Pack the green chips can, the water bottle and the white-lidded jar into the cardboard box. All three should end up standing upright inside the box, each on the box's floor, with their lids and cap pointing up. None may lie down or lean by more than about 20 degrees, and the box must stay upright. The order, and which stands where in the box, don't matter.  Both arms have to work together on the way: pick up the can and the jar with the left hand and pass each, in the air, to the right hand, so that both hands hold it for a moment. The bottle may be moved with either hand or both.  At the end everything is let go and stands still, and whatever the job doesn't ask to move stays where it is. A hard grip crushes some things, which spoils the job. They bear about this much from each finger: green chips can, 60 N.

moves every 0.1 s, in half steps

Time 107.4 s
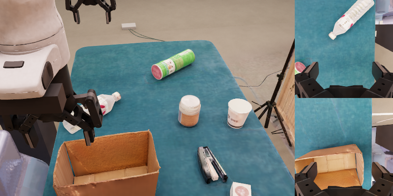C539 R469592324500600499400500497085e350507320 L463591448498600500400498498085e346507445

R504500523500504500500 L523518496490502500500
R510500546500508500500 L548536490480502501500
R510500548500510500500 L550538490477502502500
R515502566502512500500 L563548487473504503500
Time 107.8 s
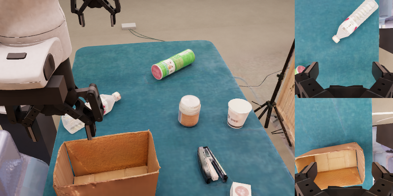C539 R469591328501600497400501499085e351507320 L468595448499600494400499498085e351505446

R518506574504514501500 L572554482469504505500
R522508583504516503500 L583558476465506504500
R519508564504512503500 L566546481473504503500
R521508569502514502500 L570548484473504503500
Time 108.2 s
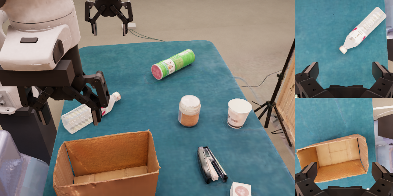C539 R471591337501600498400502504085e353506321 L477602446498598480400497500085e365501449

R522508573504516503500 L574550480469504503500
R522506583504518503500 L583554480465506500500
R519506568504514503500 L566544485473504501500
R520506570504514503500 L569548488475504502500
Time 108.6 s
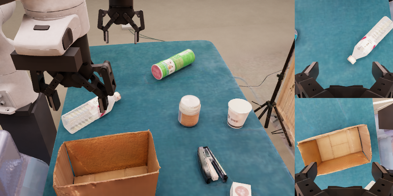C539 R473591346501600497401502511085e357504322 L485608444496594466400497501085e380499450

R522508575504514503500 L576550485471506501500
R522508585504516503500 L587556480467506500500
R519508568504514503500 L569546488475504502500
R518508572504514503500 L569552488475504502500
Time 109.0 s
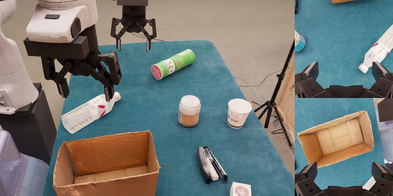C539 R475591355502600497401502517085e361503324 L495615442497589454400498503085e395500450

R520508574504516503500 L572552484471506503500
R522508585504518503500 L581554479465506502500
R518508570504514503500 L563542487473506503500
R518510574503514505500 L567548489473506503500
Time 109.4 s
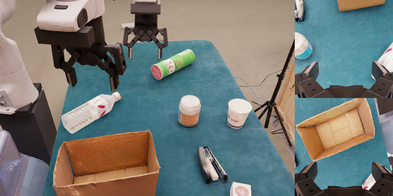C539 R477591364502600497403502523085e366502325 L504622440495582443400498504085e410504450

R519510576505516505500 L571548488469506503500
R522508587506516503500 L581552488463506502500
R518508570506512503500 L564544493471506501500
R518508574504514503500 L568550492471506503500
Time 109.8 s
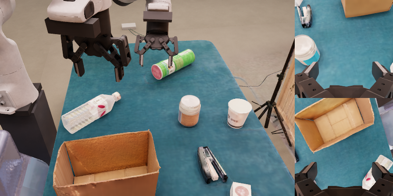C539 R479591373502600498404502528085e371501327 L513628439494574433400497506085e425511450

R519510578503516505500 L573550486467506502500
R519508589504518503500 L584552482463506502500
R518510570504514503500 L567544487471506501500
R518510570504514503500 L571548488469506501500
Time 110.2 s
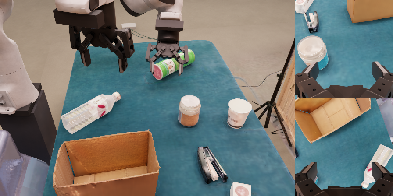C539 R481591383502600498406502535085e377500329 L522635437492565424400497509085e437521453

R520510572503514505500 L574550484465506500500
R521508579504516503500 L580548483464504500500
R521508567502512502500 L567542489470504499500
R520510560502512502500 L562540492472504499500
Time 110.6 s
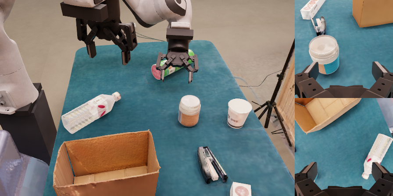C539 R482591392501600500408501540085e382499330 L531641435490554416401498510085e447532457

R520510550500510502500 L554534491474504500500
R518510546498510502500 L552526491476504500500
R518510540498508502500 L546522492478504498500
R516508535498508502500 L540518493482502499500
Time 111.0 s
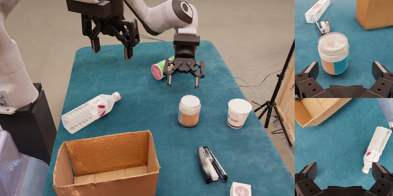C539 R484592398500600501410500544085e387499332 L536646434489547412401499512085e453542460

R513508529498506502500 L534514494484502499500
R512508526498506500500 L527512495484502501500
R510508524 L525510494484500501500
R510508524 L525510496486500502500
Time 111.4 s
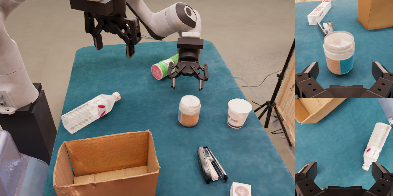C539 R485592401500600501411500546085e389500332 L540648434488543410401500513085e456548462

R510508524498504500500 L525510496486500502500
R509508520 L519504495487500502500
R510508514 L515500494489500502500
R508508510 L511498496491498503500
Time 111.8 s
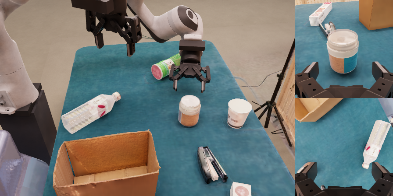C539 R485591402500600501411500546085e391500333 L542649433488541409401501513085e457552463

R507508507 L509496495491498503500
R507508507 L507494497493498503500
R507508507 L505494497493498503500
R505508507 L504498499493498503500
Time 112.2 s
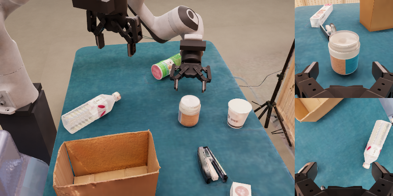C539 R485592403500600500412500547085e392500333 L542649433488539409401501513085e457553464

R503506507 L502500498
R503504505
hold
hold
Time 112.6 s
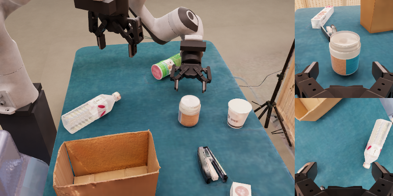C539 R486593404500600500412500547085e393500333 L542649433488537408401500512085e458554464

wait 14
L496514485
L493528468
L491546448
L492562432
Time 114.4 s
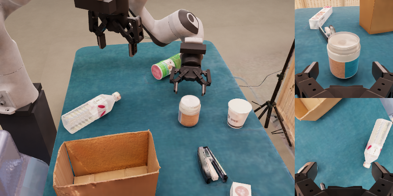C539 R486592404500600500412500547085e393500333 L541651429487536408401499513085e458555463

L494566426
L496562428
L496552438
L499542447503498494500
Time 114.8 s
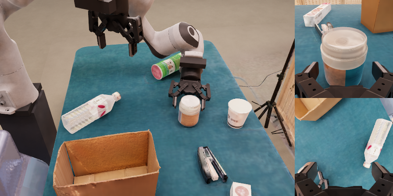C539 R486592404500600500412500547085e393500333 L540658418486536408401497514085e460557459

L499532457503498494500
L500528464503498492500
L502524478503496492500
L502520488501496492500
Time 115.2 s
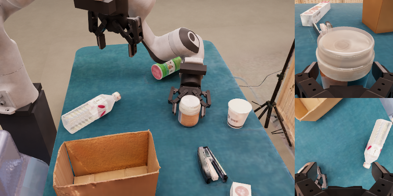C539 R486593403500600500412500547085e393500333 L539660413486536408401497514085e460557457

L503516496501496494500
L504514501501498494500
L504512501503498494460
L504512501503498492460
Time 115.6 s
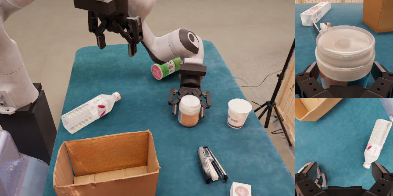C539 R486593403500600500412500547085e393500333 L539661413487537408401498513078e460557457

L504512499501498494460
L500508498501498496460
L500504498500500498460
L500504498500500498460
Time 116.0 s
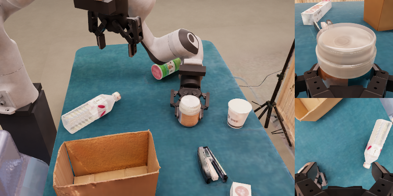C539 R486593403500600500412500547085e393500333 L540661413488537408401499513066e460557457

L500504498500500498460
L500504498
L500504498
L500504498
L500506500
L498474500
L498442500
L480404509
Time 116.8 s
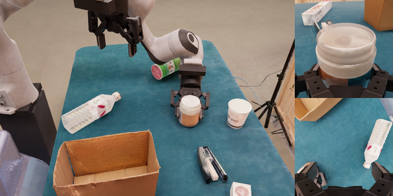C539 R486593403500600500412500547085e393500333 L540660412488538408401500513066e459555457

L460368518500504500490
L427360534500508502490
L395362547500512502490
L401396542499512504490
